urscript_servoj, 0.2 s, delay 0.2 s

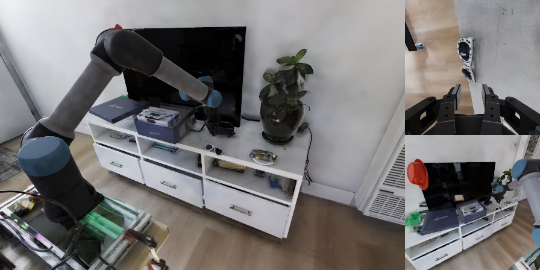R joints -200 -39 78 -124 -109 -104, 691 -197 115, -18 -28 -94, 98 -11 -16, 32. Camera -180 -632 698, 73 44 -52, 48 -87 -6
servoj([-3.4932, -0.6789, 1.3579, -2.1671, -1.9039, -1.8234])
rq_move(159)

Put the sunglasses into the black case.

servoj([-3.5015, -0.6554, 1.3259, -2.1433, -1.9179, -1.8244])
rq_move(158)
